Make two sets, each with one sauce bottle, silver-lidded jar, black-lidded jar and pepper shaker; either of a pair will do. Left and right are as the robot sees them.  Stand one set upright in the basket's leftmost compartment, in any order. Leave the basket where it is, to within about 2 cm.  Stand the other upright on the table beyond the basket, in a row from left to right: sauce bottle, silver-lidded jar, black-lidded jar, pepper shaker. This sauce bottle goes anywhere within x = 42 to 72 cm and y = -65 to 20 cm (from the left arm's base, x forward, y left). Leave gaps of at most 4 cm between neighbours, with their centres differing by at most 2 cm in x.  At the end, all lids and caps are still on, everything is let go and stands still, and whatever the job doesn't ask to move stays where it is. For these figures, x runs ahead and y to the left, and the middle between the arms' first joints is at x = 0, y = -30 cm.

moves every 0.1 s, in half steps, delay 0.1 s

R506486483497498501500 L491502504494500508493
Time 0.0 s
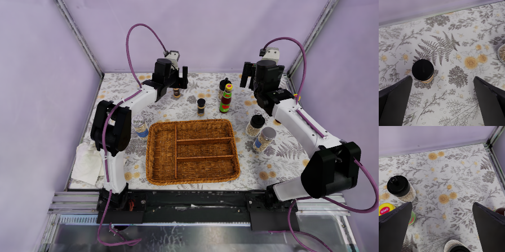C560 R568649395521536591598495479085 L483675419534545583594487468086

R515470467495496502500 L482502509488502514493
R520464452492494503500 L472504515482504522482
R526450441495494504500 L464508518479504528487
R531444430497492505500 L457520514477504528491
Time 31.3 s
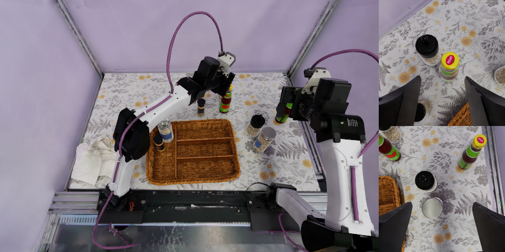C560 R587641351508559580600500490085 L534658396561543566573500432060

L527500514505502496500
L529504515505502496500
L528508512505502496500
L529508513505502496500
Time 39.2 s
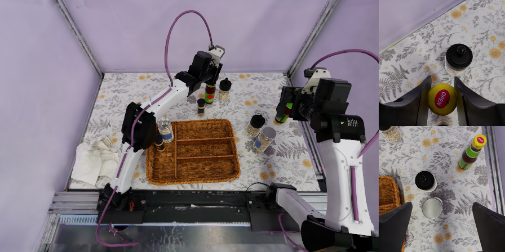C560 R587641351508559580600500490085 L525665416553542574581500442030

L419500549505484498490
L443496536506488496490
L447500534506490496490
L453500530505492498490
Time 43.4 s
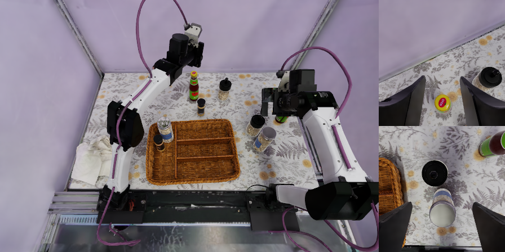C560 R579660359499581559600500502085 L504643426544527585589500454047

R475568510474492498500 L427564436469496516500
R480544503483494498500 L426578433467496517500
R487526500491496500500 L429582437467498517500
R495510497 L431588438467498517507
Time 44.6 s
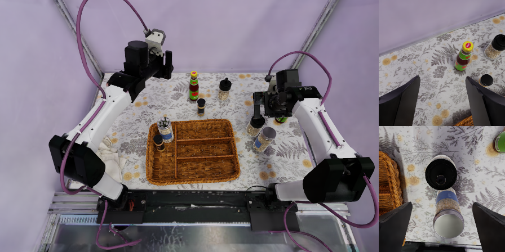C560 R575670361497587549600500506085 L471632397535533588593501463065

R499502497 L433604434461494514505
L433606432461494511507
L431606433461492511505
L431608433459492510508
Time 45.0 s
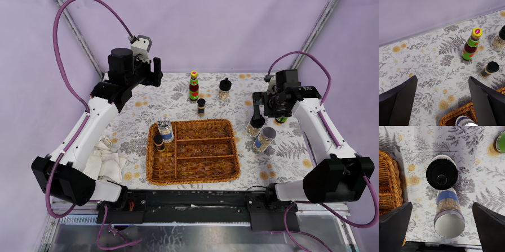C560 R575670361497587548600500506085 L460632387530534589595501468073

L433606434459492510505
L433606434459490510507
L433608434457490509505
L433608432455490509506
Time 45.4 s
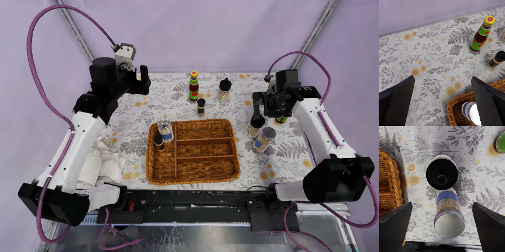C560 R575670361497587548600500506085 L449631377524535591597501474081

L434606435455488509500
L435608433454486506500
L435610433453486505500
L435610433453484503500
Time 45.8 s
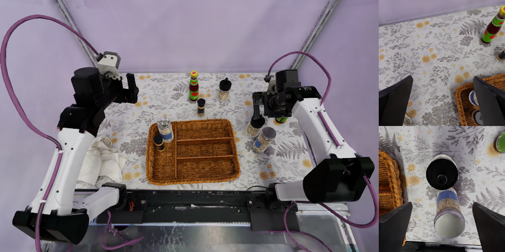C560 R575670361497587548600500506085 L438631367515537592598502483085

L435608433452484502500
L437610434453482501500
L441610436452482498500
L460610455452488498500
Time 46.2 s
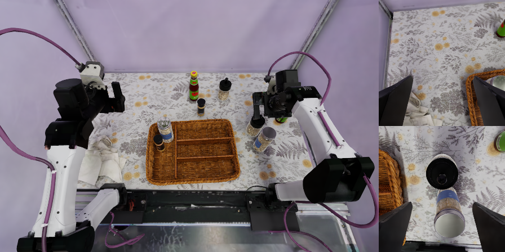C560 R575670361497588548600500506085 L426632357504539592600502495085

L466608460453490496500
L473608466454490494500
L468606466456490493500
L474600467457490492500
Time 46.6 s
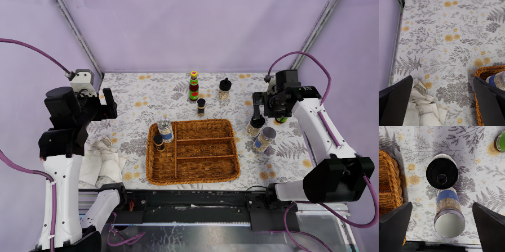C560 R575670361497588548600500506085 L420635351496542591600503503085

L480594474459492493500
L486594479459496493500
L487596482458496490500
L486596484458496490500
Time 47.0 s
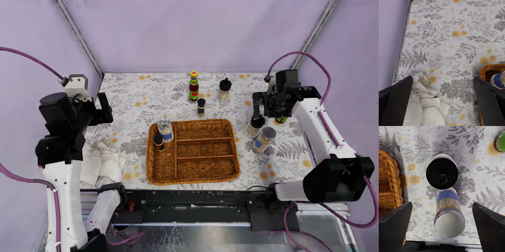C560 R575670361497588548600500506085 L416635347491542590600503509085

L489592486460496491500
L492592485461496489500
L494590486461498489500
L494588490461498489500
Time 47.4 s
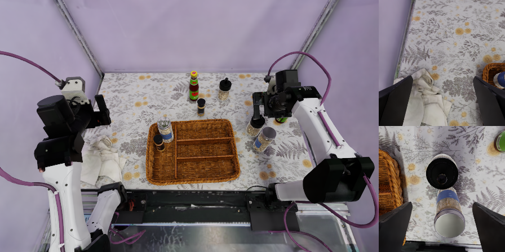C560 R575670361497588548600500506085 L414636345488543589599503512085

L498588495461500489500
L504588497461502489500
L503586499461502489500
L503586499461502489500
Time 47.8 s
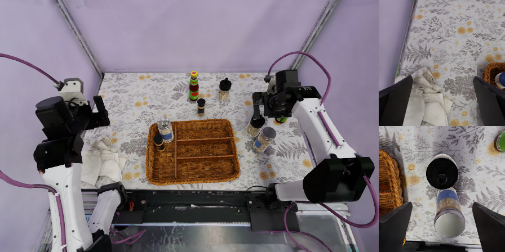C560 R575670361497588548600500506085 L413637344487544589599503514085

L504578497465502489500
L504566497471502492500
L503542495480502494500
L503514495492502498500
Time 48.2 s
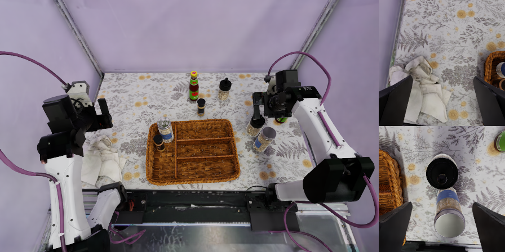C560 R575670361497588548600500506085 L413646345489557581599501513085

L502496496
L500490500
L499490502
L497490501
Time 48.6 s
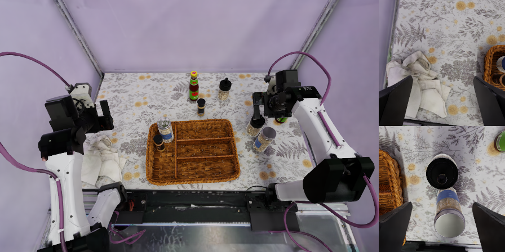C560 R575670361497588548600500506085 L414648344491560580599500512085

L496492503
L498492504
L500494504
L501494503
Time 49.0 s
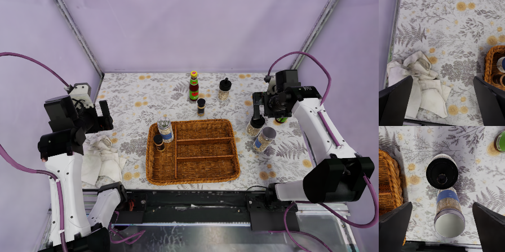C560 R575670361497588548600500506085 L413648344490559580599500512085

L501494503
L500494504
R501520507 L501494503
R499538515 L501494503
R499560524 L501494503
R497572532 L498494504
R497572541 L499494502
R497566546507500499500 L499496502
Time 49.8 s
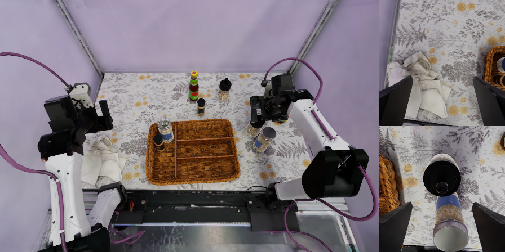C560 R575680362497590544600500506085 L413648344490559580599500512085

R497560546510502498500
R497554546512502499500
R499542538512502499500
R501532534509502500500
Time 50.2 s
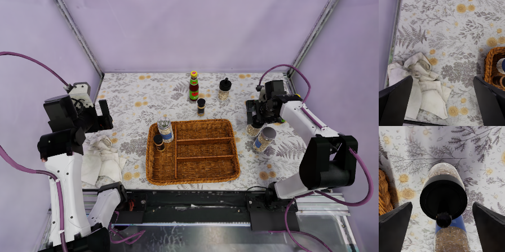C560 R574690366497590544600500506085 L413647344490558580599500512085

R502514528509502500495
R502506519507502499495
R503500513507502499490
R503500508505502498493
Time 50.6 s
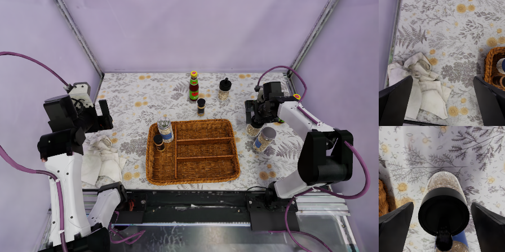C560 R574693369497589546600500506080 L413647344490558581599500512085

R502500505504502500490
R503500504503502499494
R504500502503500499471
R503498504503500499474
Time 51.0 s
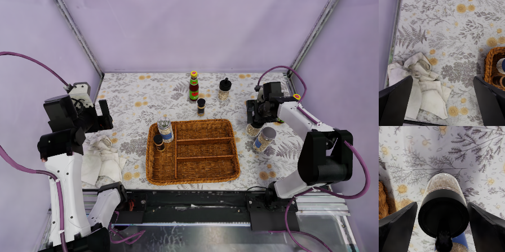C560 R574693369497588547600500505068 L413647344490558581599500512085

R501498503502500501480
R500498500502500501479
R500498500502500501479
R500478500
R500460500
R500434500
R500408500
R499396506
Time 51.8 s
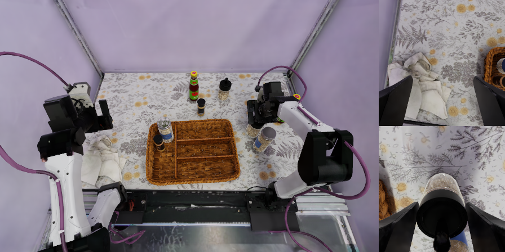C560 R574692368498589545600500505066 L413647344490558581599500512085

R500394509509500500490
R500420504509500500490
R501440498
R500454500
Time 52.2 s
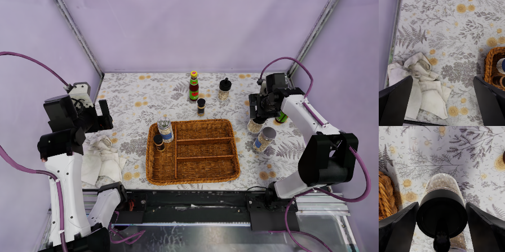C560 R574684369498589545600500505066 L413647344490558581599500512085

R500456504506500501490
R500454509509500500490
R501454512511500501490
R500458513511500501490
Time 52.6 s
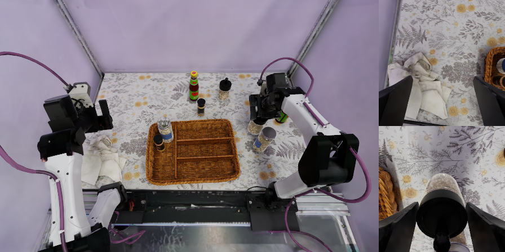C560 R574683368498590544600500505066 L413647344490558581599500512085

R501470507509500500490
R501484503
hold
R500504500
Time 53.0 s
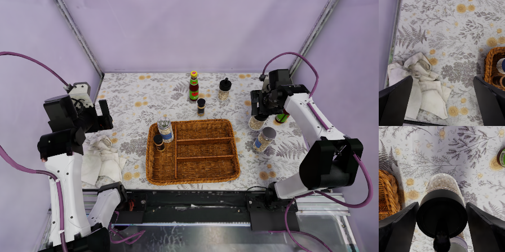C560 R574678369498588548600500505066 L413647344490558581599500512085

R501504503
R501504503
R501504503
R501504503
R501504503
R501504503
R501504503
R501504503
R492486498
R483470494500498500490
R463460484500496500490
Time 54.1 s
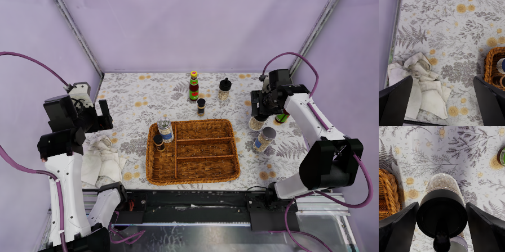C560 R574677369498588548600500505066 L413647344490558581599500512085

R445458472497494501490
R430468457497492501490
R424472446495492502490
R424474443497492501490
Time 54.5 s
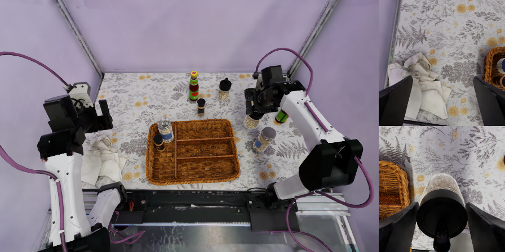C560 R565673368495588548599499511066 L413647344490558581599500512085

R425474444499494502490
R426478447500494500490
R428482448500494500490
R430484448500496500490
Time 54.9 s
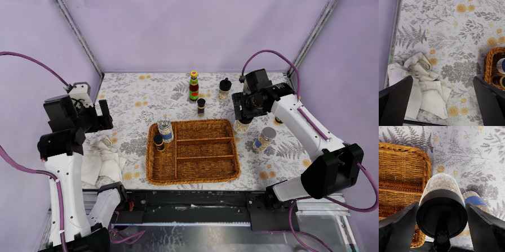C560 R552670361492588547598499519066 L413647344490558581599500512085

R431486451500496500490
R431484451500496500490
R432484454500496500490
R432486454500496500490
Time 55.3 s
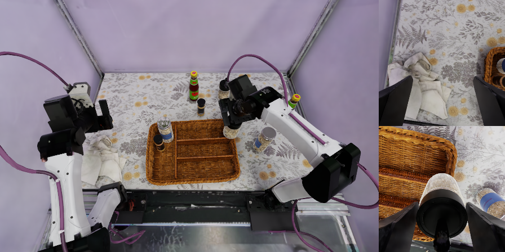C560 R539669354488588546597499526066 L413647344490558581599500512085

R432492454501496498490
R433498455499496497490
R432504457497496496490
R432508461496498495490
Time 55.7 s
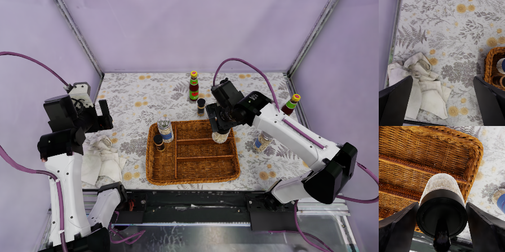C560 R526666347483587547594501533066 L413647344490558581599500512085

R432508461496498494490
R431508460498498495490
R431506458498498495490
R433506459
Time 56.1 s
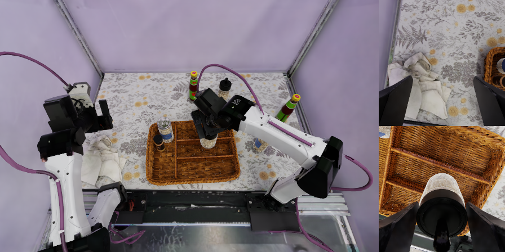C560 R513667340480587545592501538066 L413647344490558581599500512085

R435506460498502495490
R437508461499502493490
R437508461499502493490
R437508461500504491490
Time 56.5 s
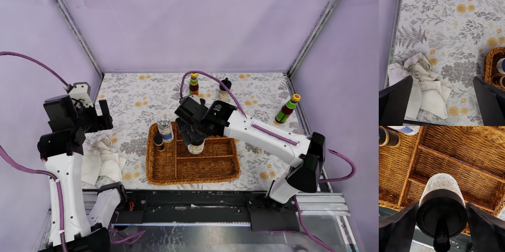C560 R500666334478587544591501542066 L413647344490558581599500512085

R439510462500504491490
R440510460500506491490
R442512459500506491490
R444514460502508492490
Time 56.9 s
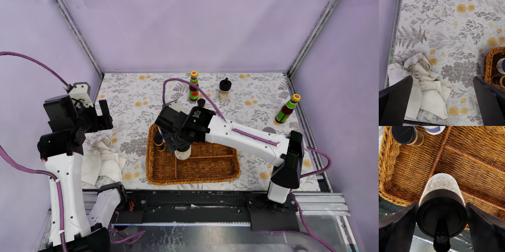C560 R486667328477587543590502544066 L413647344490558581599500512085

R443516462502508492490
R445520463503508490490
R447524464501508489490
R454528467501510489490
